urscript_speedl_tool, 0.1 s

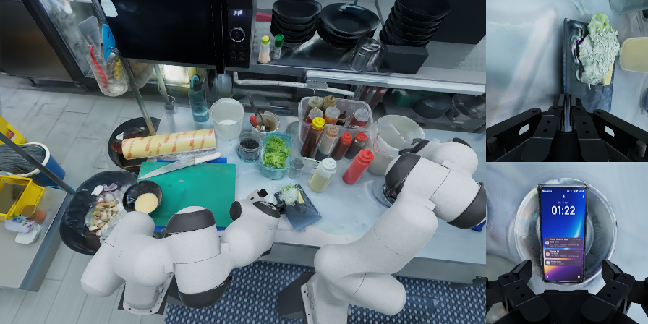R 772 1057 544, -2 100 2, -42 1 -91, 84. L 204 1129 446, 65 71 28, 65 -70 29, 5. Camera 1165, 2 85 53, 100 -2 0

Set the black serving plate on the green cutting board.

speedl(in_tool([-0.188, 0.055, -0.190, 0.01, -0.02, 0.03]), a=5) # right
rq_move(0) # right
speedl(in_tool([-0.001, 0.005, -0.011, 0.00, -0.02, 0.04]), a=5) # left
rq_move(255) # left
